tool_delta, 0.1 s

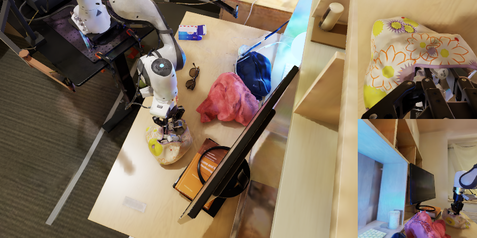R -46 1051 505, 5 99 -14, 91 2 41, 27. Camera 1138, -1 89 45, 100 1 0

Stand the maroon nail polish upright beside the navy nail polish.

R500502499499500500501
